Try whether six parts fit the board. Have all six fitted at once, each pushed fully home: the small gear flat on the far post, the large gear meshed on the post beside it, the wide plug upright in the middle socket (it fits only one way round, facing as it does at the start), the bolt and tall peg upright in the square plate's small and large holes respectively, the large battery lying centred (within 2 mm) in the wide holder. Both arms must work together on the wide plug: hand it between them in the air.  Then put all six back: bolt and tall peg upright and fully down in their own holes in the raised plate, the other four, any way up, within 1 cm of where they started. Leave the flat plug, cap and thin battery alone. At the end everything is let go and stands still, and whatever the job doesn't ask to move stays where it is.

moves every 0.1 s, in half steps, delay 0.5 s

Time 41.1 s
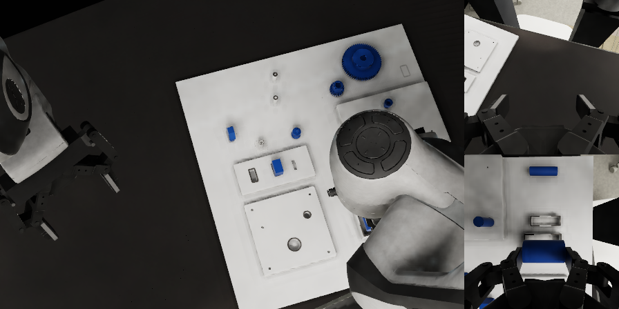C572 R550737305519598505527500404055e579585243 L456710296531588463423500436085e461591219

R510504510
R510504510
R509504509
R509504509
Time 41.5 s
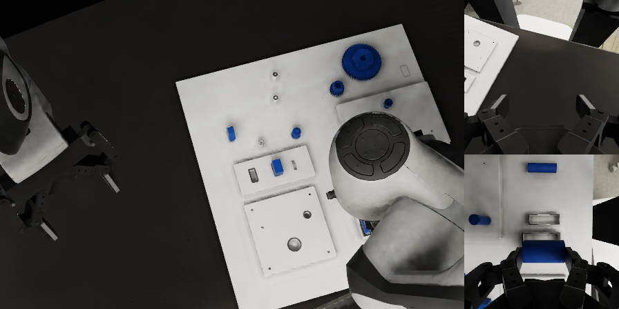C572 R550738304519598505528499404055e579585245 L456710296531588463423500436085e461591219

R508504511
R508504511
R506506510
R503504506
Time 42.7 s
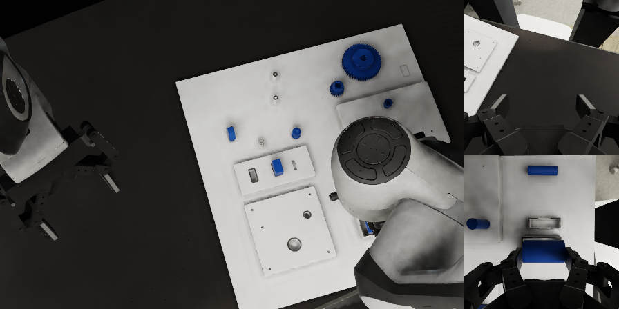C572 R551740305520598506528500404055e578585247 L456710296531588463423500436085e461591219

R498502508
R498502508
R498502508
R498502508
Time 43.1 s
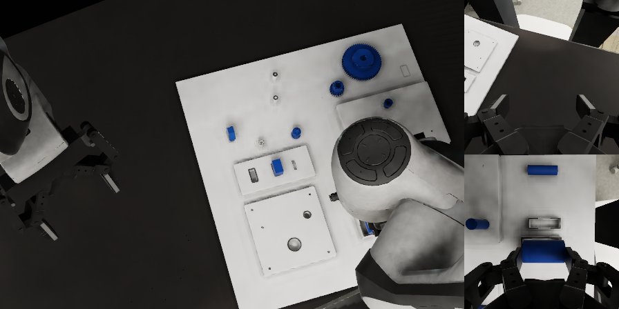C572 R551740305520598506528500404055e577585248 L456710296531588463423500436085e461591219

R498504508
R497504505
R497504505
R498504504
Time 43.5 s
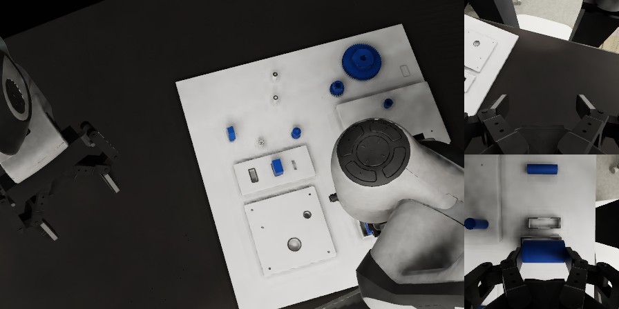C572 R551740305520598506528500404055e577585248 L456710296531588463423500436085e461591219

R500502504
R499504506
R499506506
R498506508
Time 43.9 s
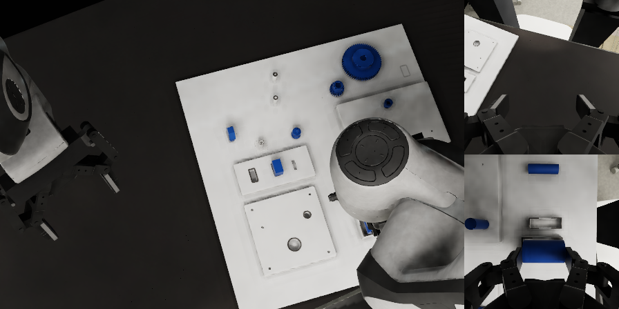C572 R551741305520598506528500404055e577585249 L456710296531588463423500436085e461591219

R498506508
R497506510
R497506510
R498508508
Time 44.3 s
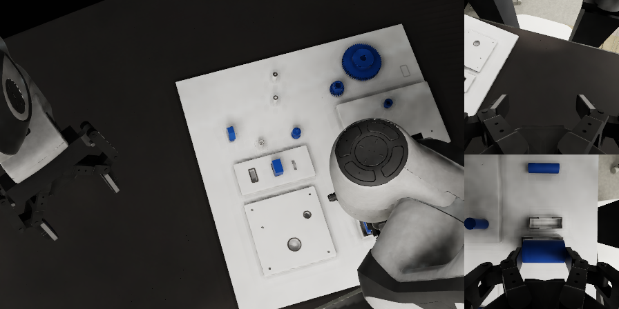C572 R551741305520598506528500404055e576586250 L456710296531588463423500436085e461591219

R496508507
R497508505
R497508505
R499508506
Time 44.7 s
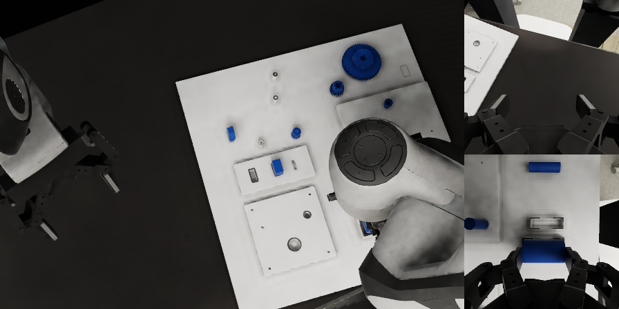C572 R551742306520598506528500404055e576586252 L456710296531588463423500436085e461591219

R499508506
R499508506
R500508504
R498510504
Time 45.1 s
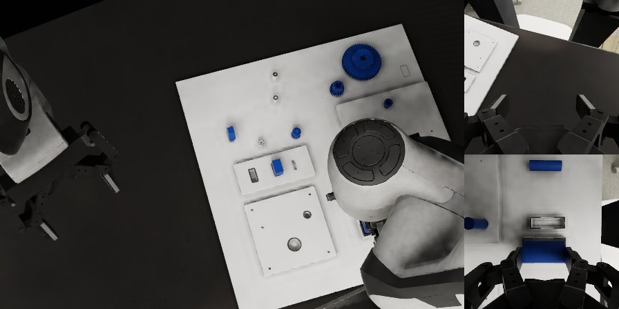C572 R551744306520598506528500404055e575586254 L456710296531588463423500436085e461591219

R498510504
R500510504
R501512503
R501508503
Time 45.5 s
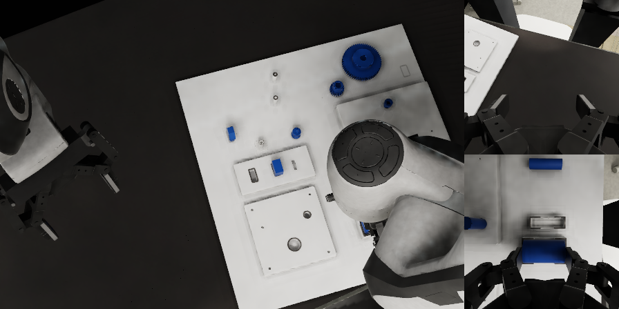C572 R551745306520598506528500404055e575587256 L456710296531588463423500436085e461591219

R501508503
R501508503
R501508503
R501508503
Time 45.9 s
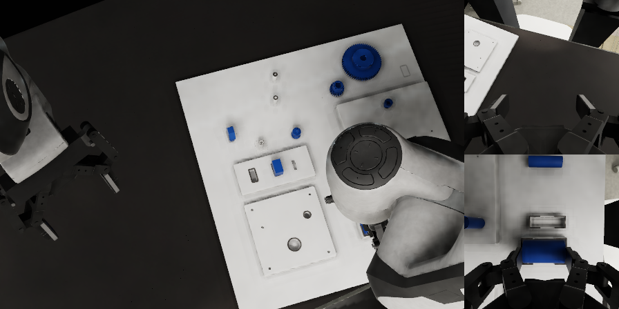C572 R551746306520598507528501404055e574587257 L456710296531588463423500436085e461591219

R501508503
R501508503
R501508503
R501504503
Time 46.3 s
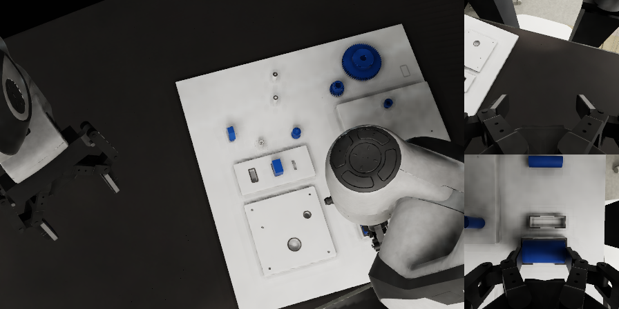C572 R551746306520598507528501404055e574587258 L456710296531588463423500436085e461591219

R500498500
R500498500497500501514
R500500500497500501514
R500500500497500501514
R500498500497500501509
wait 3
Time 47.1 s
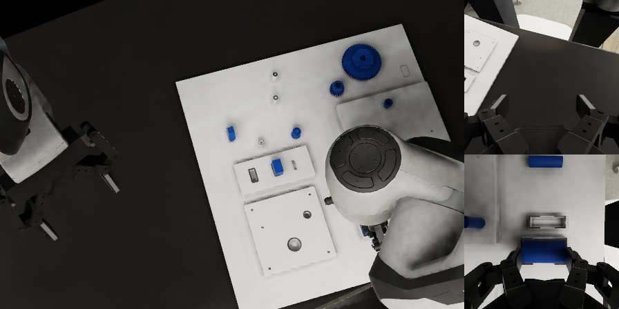C572 R551746306520598507528501404057e574587258 L456710296531588463423500436085e461591219

hold
hold
hold
hold
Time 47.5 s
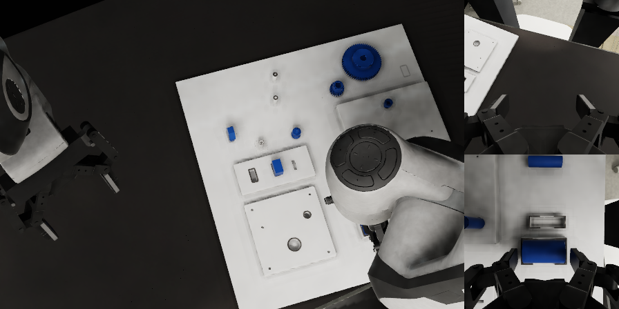C572 R551746306520598506528501404069e574587258 L456710296531588463423500436085e461591219

hold
R500486500
R500474500
R500448509
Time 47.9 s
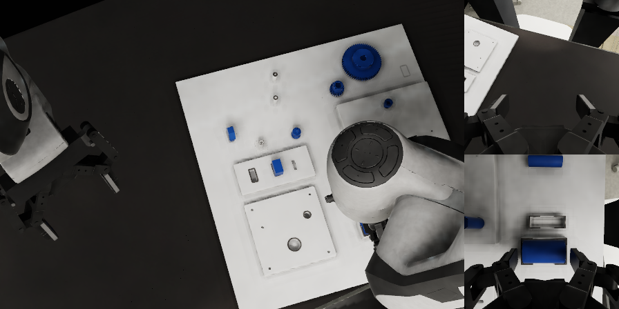C572 R551746306520598506528500404069e574587258 L456710296531588463423500436085e461591219

R502424517
R510426540502498501500
R518436562502498505500
R527452576499500506500
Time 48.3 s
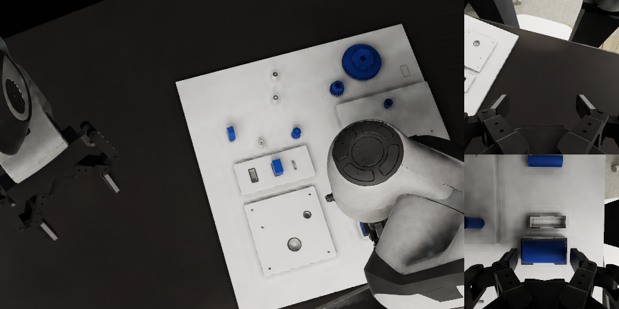C572 R550745306519598505527500404069e575587256 L456710296531588463423500436085e461591219

R532472583496500507500
R532488588495500509500
R532498592493500510500
R528506574494500506500
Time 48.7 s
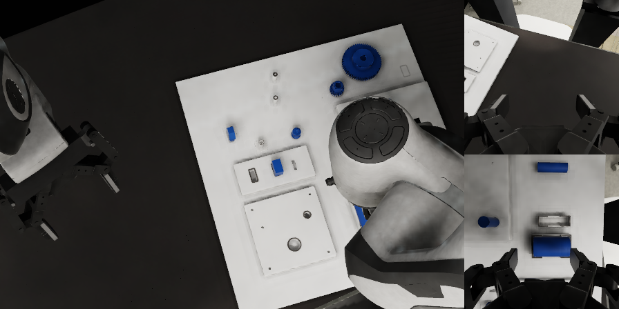C572 R550737311516598505528501404069e577585249 L456710296531588463423500436085e461591219

R528510579494500506500
R527512583493500508500
R529512593493500510500
R527512581493500508500
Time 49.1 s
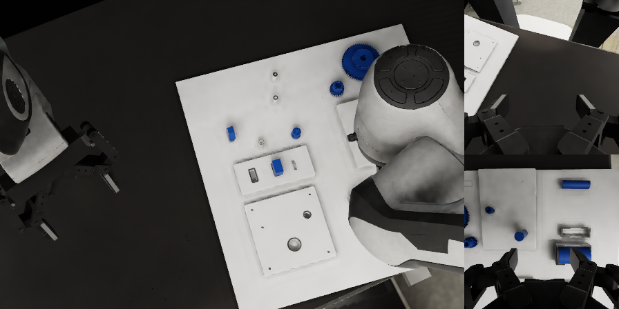C572 R554732323510599505528502404069e580585249 L456710296531588463423500436085e461591219

R528524579494500506479
R525534571493500505479
R521536557494500503482
R517544544496500500491
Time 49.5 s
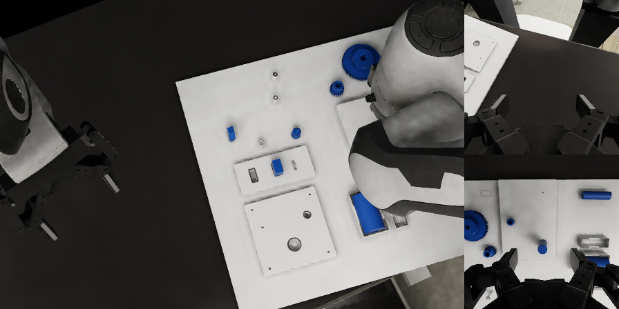C572 R556732333505600504528502404069e579586255 L456710296531588463423500436085e461591219

R513548530
R509548521
R508546515
R507540513
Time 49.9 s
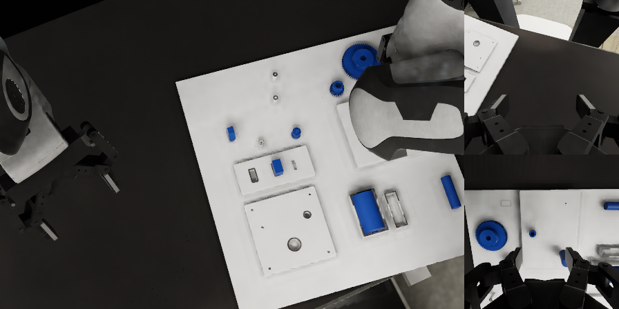C572 R559733343500600502528502404053e577588263 L456710296531588463423500436085e461591219

R505534512
R505530512
R503526511
R503526511
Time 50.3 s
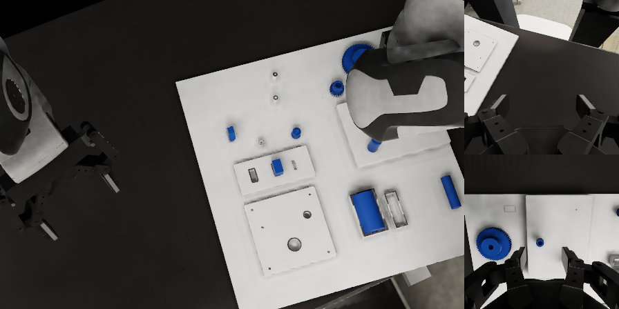C572 R560739347500600501528501404048e575591270 L456710296531588463423500436085e461591219

R501524510
R501518510
R501514510
R503510511
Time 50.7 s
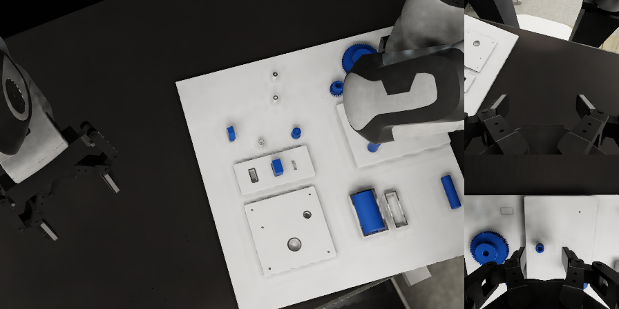C572 R561743347500600501528500404048e573593275 L456710296531588463423500436085e461591219

R503508511
R501508510
R502508508
R502508508
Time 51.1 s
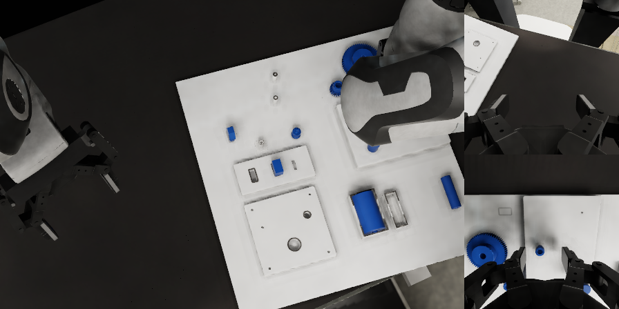C572 R561745347501600500528500404048e573594276 L456710296531588463423500436085e461591219

R502506505
R503504504
hold
hold
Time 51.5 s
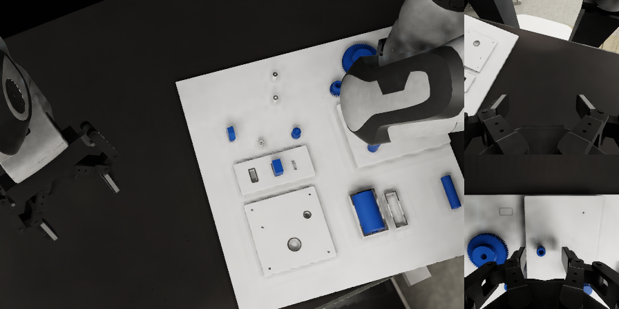C572 R561745348501600501528501404048e573594277 L456710296531588463423500436085e461591219

hold
hold
hold
hold
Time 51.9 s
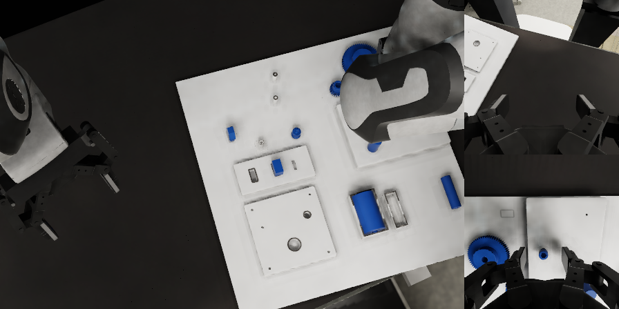C572 R561746348501600501528500404048e572595278 L456710296531588463423500436085e461591219

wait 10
R499498497500500500460
R499498497500500500460
R499498497500500500460
R499498497500500500464
R499498497500500500473
R499498497500500500482
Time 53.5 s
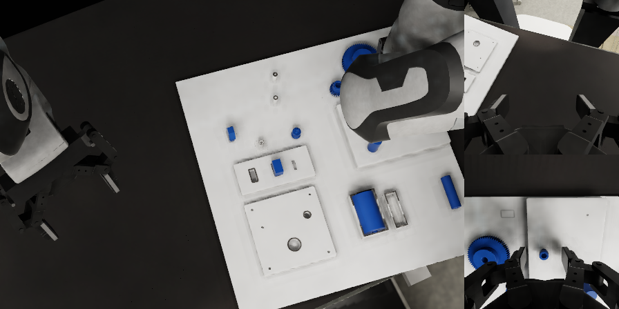C572 R561746348501600501528500404045e572595278 L456710296531588463423500436085e461591219

R499498497500500500488
R499500497500500500488
R499500497500500500488
hold
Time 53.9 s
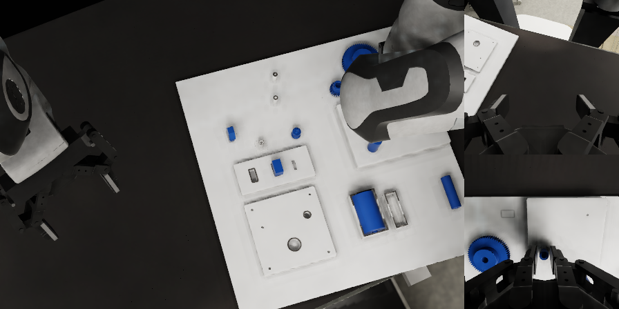C572 R561746349501600501528501404011e573595278 L456710296531588463423500436085e461591219

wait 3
R501492498
R501486498
R501480498
R501474498
R499466497
R499460497
R496434491
R494410485
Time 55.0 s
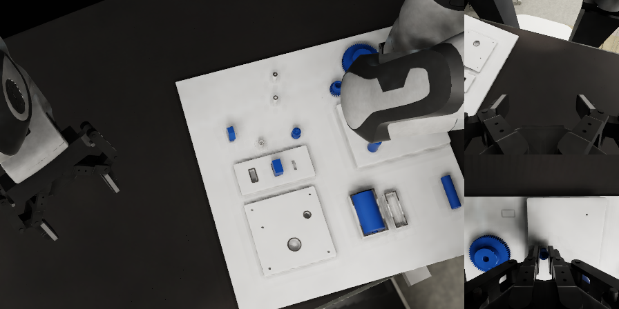C572 R561745349500600501528501404012e573594277 L456710296531588463423500436085e461591219

R478418461496502498490
R466436438
R456458421496502500490
R450480411
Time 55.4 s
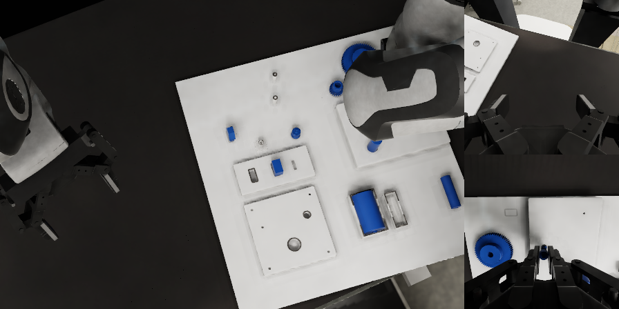C572 R561741349499600502528502404012e574592272 L456710296531588463423500436085e461591219

R449490410495502497490
R449494410495502497490
R461494433
R461494433
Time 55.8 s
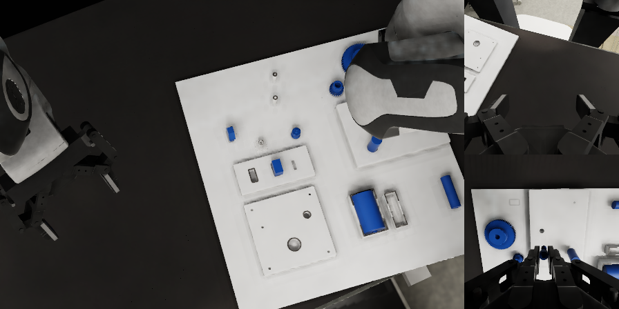C572 R557731345499600502528502404012e577588263 L456710296531588463423500436085e461591219

R458494434496504498490
R450494425497504501490
R458494439
R456494435
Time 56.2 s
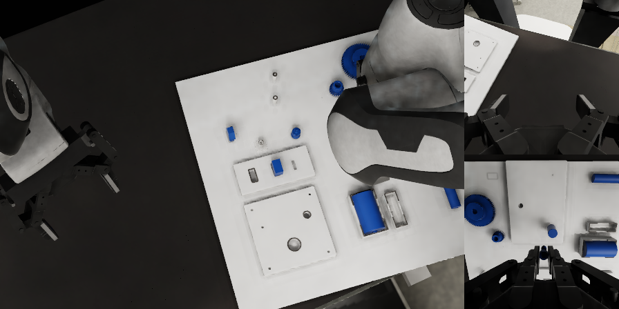C572 R547730331498600500529500404012e578586254 L456710296531588463423500436085e461591219

R452494433496504503490
R447496430
R453496440
R462508452
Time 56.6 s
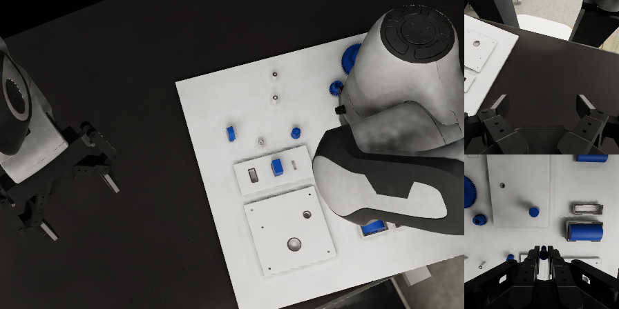C572 R541730321499600499529499404012e578585249 L456710296531588463423500436085e461591219

R470518463
R474526472
R479526480
R482530488
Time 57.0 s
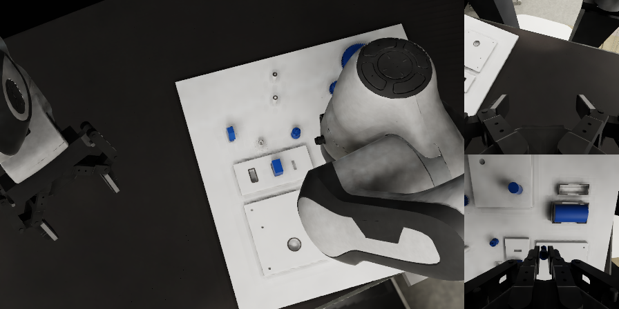C572 R535730312498600498529498404012e579585245 L456710296531588463423500436085e461591219

R485530494
R485530499
R485530499
R485530499
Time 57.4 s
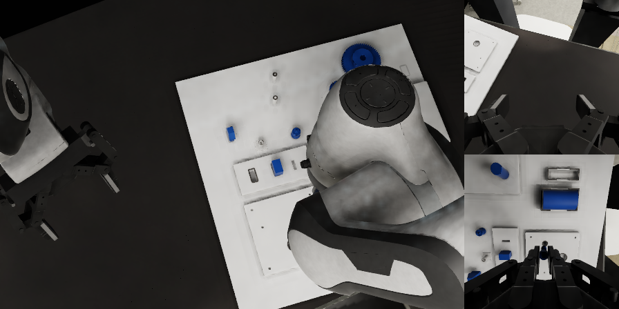C572 R532731307498600498529498404012e579585244 L456710296531588463423500436085e461591219

R485532499
R484528500
R486522501
R486516501
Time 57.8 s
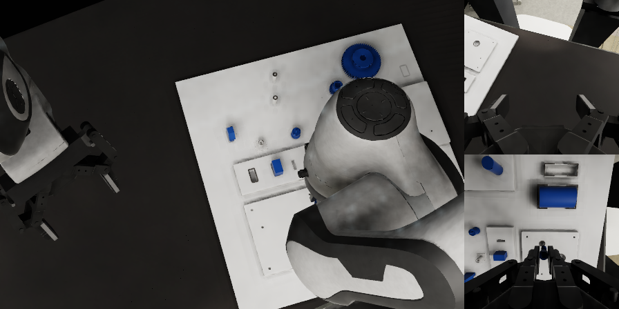C572 R532734306498600498529499404012e577585246 L456710296531588463423500436085e461591219

R485512503
R485510503
R485508503
R486508504
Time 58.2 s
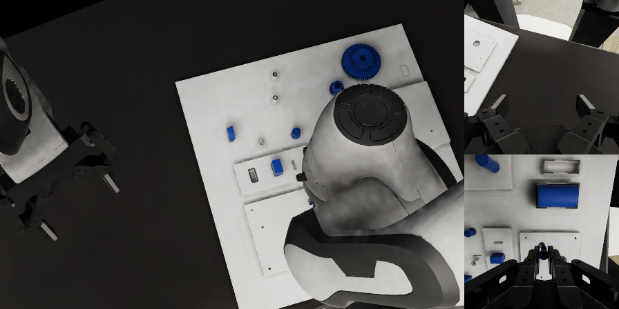C572 R531737305498600498529498404012e575586249 L456710296531588463423500436085e461591219

R488506505
R493504505
R495502504
hold
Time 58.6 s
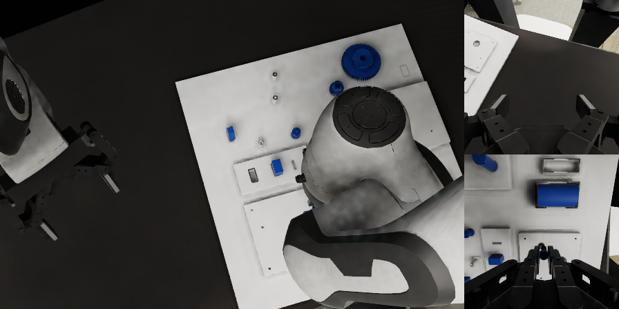C572 R531738305498600498529498404012e574586250 L456710296531588463423500436085e461591219

hold
hold
hold
hold
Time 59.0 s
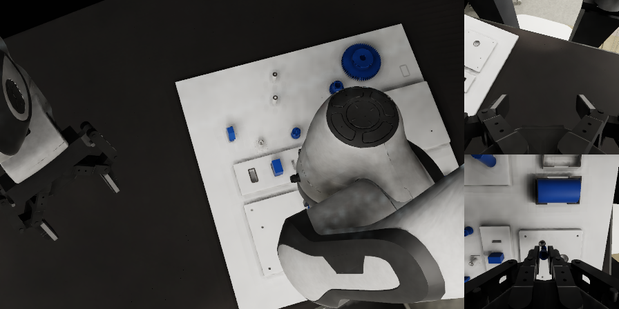C572 R529739305498600497527498404012e573586252 L456710296531588463423500436085e461591219

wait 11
R501504498499500497490
R501510498498500495490
R501512498497500494490
R499516497498498492490
R498516499498498492490
R498516499498498492490
R497514501497498494490
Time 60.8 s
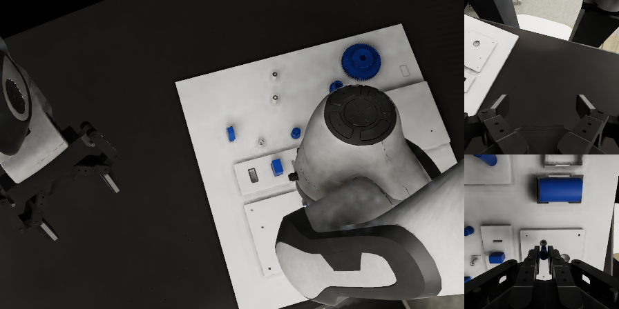C572 R529739306498600497527498404012e572586252 L456710296531588463423500436085e461591219

R496514503497498494490
R495514504497496494490
R495514504497496494490
R496514503497498494490
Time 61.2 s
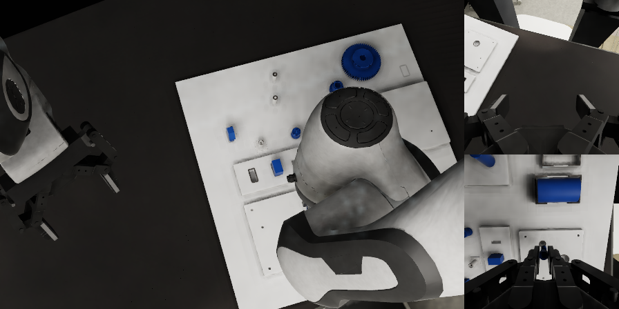C572 R530740305499600497526497404012e572586253 L456710296531588463423500436085e461591219

R498512504496498495490
R499510502496498495490
R498510504496498495490
R498508504496498495490
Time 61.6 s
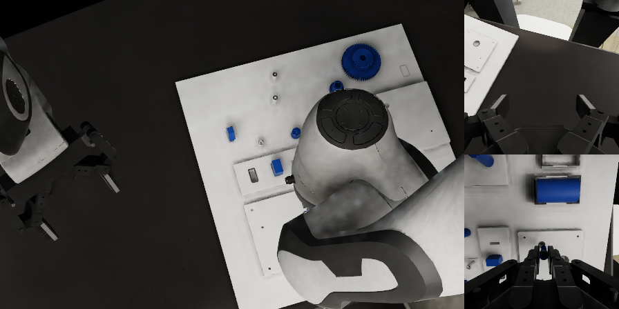C572 R529740305500600497527497404012e571587254 L456710296531588463423500436085e461591219

R498508504
R501508503
R501508503
R501508503498500495490
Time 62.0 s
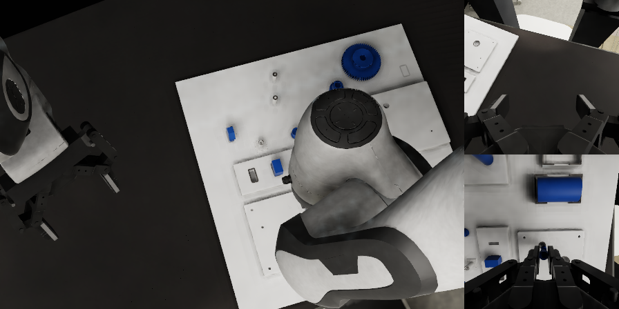C572 R529742305501600496527496404012e570587255 L456710296531588463423500436085e461591219

R501508503
R501508503
R501508503
R501506503
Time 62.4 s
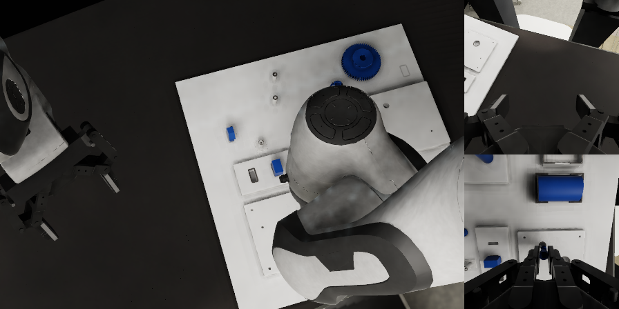C572 R529742305502600495527495404012e570587256 L456710296531588463423500436085e461591219

R501506503
R501506503497498496490
R501508503
R501508503
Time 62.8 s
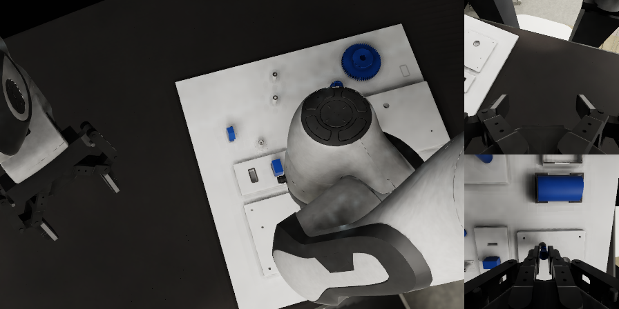C572 R529743305503600495527495404012e569588257 L456710296531588463423500436085e461591219

R501508503499500497490
R503506504
R503504504499500497490
R503504504
